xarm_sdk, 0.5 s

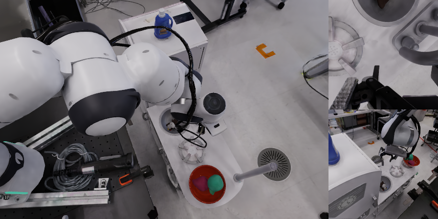R 668 42 137, 14 19 -97, 58 78 23, 77. Camera 379 -239 1046, 14 39 -91, 94 -34 0
arm.set_servo_cartesian([668.4, 41.9, 137.2, 166.5, 0.1, 143.4])
arm.set_gripper_position(743)

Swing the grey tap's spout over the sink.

arm.set_servo_cartesian([615.0, 74.6, 129.0, 166.4, 1.9, 144.2])
arm.set_gripper_position(741)
